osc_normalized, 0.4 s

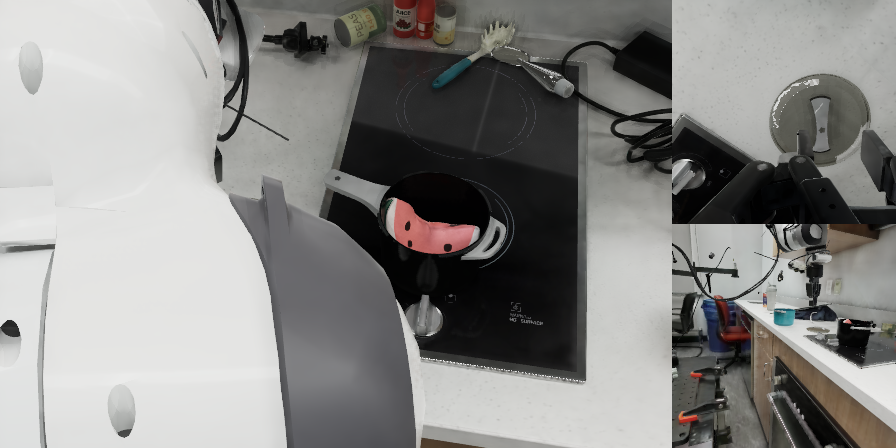R 633 202 126, 4 -2 -100, 79 62 2, 38. Camera 70 -61 755, 63 14 -76, 18 -98 -3

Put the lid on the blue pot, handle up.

[0.090, -0.107, -0.050, 0.006, 0.006, 0.027, 0.14]
